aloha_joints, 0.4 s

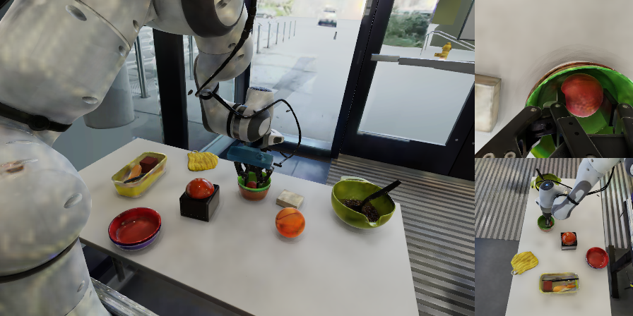R joints -14 40 5 -109 -5 151 -6, 611 -92 45, 0 0 -100, 0 100 0, 40. Camera -116 -325 599, 80 32 -50, 39 -92 3
[-0.242, 0.693, 0.091, -1.904, -0.096, 2.639, -0.100, 0.45]

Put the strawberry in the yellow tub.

[-0.243, 0.542, 0.127, -1.984, -0.105, 2.564, -0.152, 0.01]
